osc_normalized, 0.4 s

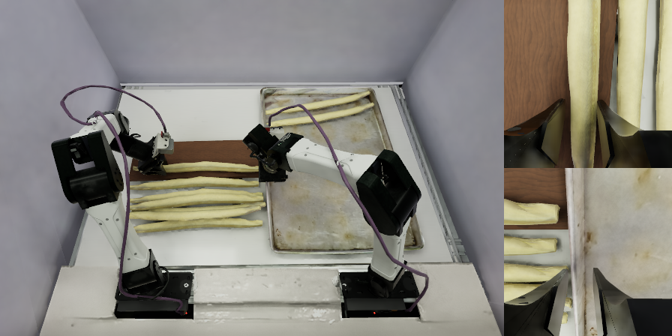R 311 -21 64, 42 1 -91, 3 -100 0, 27. L 368 326 38, 6 -68 -73, -99 -10 2, 35. Camera -109 45 859, 50 -1 -87, -1 -100 1

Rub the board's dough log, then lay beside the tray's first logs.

[-0.003, 0.007, 0.000, -0.004, 0.008, 0.005, 0.34, 0.000, 0.000, 0.000, 0.000, 0.000, 0.000, 0.20]
